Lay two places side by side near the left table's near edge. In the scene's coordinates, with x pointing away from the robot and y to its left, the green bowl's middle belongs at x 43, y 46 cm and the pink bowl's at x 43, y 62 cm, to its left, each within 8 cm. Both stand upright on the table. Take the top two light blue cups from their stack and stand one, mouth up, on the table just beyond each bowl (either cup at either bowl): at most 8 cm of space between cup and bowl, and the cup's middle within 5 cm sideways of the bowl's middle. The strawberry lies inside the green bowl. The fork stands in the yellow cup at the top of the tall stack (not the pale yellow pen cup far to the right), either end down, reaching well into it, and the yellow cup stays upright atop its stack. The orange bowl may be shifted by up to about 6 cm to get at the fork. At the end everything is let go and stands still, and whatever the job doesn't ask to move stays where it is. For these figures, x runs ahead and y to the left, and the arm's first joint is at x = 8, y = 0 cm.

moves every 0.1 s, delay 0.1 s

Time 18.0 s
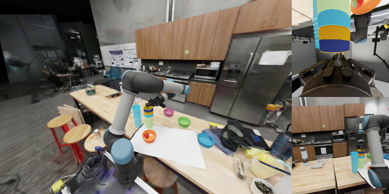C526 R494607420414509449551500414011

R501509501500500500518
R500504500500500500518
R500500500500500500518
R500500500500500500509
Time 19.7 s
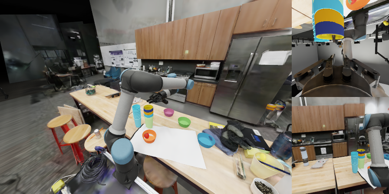C526 R497594415413519454546495411030

R492466450501510481525
R492465450500510481513
R492465450501510482500
R492466450501510481500
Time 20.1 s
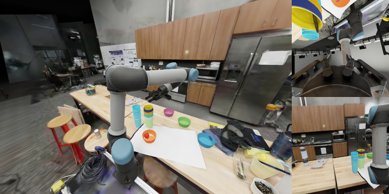C526 R495583399415537464534487407055

R492468453501509482500
R493471456500509483500
R496482473500505490500
R498493487500503496500
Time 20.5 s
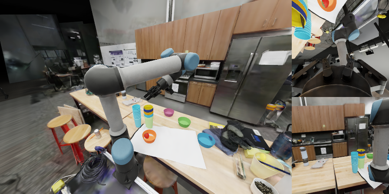C526 R492571383421556474520482404055

hold
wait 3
R500502500
R501508501499500498500
R502517502499501495500
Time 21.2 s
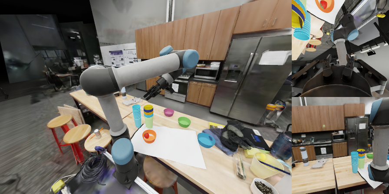C526 R492571382422557475518482403055

R503527503498501492500
R503535504498502490500
R504542505497503487500
R504548506497504485500
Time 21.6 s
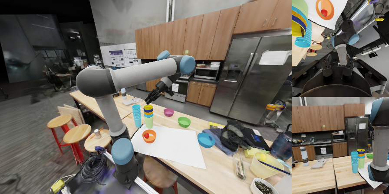C526 R493581383427564475514478403055

R505553507497505484500
R505557507498505483500
R504559507499506482500
R503560508499507481500
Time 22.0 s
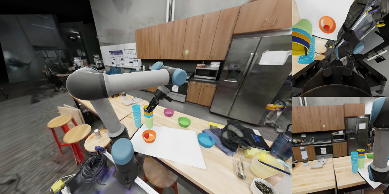C526 R496603385442578477502473404055

R502560508500508480500
R502559508500508480500
R500557507501509480500
R499555506502509481500
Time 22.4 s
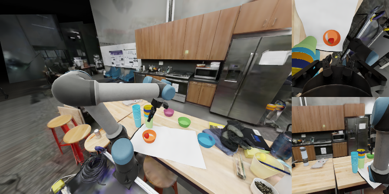C526 R496624388461590482485475404055

R497552505503509482500
R496548505504509483500
R495543504504509484500
R494538503505509485500
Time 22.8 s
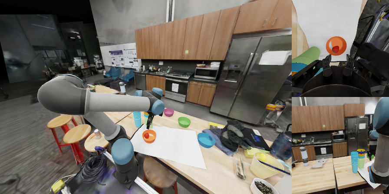C526 R495640390478597489471483406055

R494533502505508487500
R493528502505507488500
R494523501504506490500
R494518501504505492500
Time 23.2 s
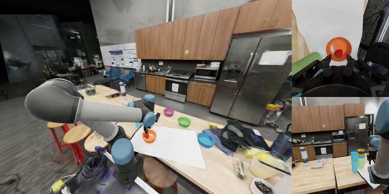C526 R493653391495600497459495409055

R496513500503504495500
R497508500502502497500
R498504500
hold
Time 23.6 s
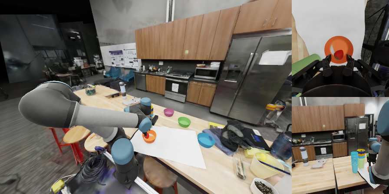C526 R492656390500600500455500410055

hold
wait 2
R500506500
R500512500
R500517500
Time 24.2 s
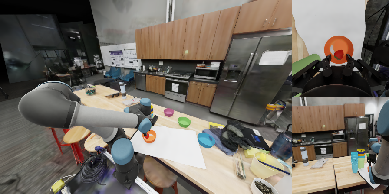C526 R492657391500600500456500410055

R500517500
R500517500
R500517500
R500517500
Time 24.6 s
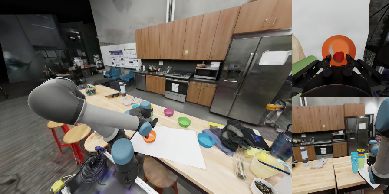C526 R492664391500600500456500410055

R500511500
R500505500500500500460
R500501500500500500460
R500500500500500500460
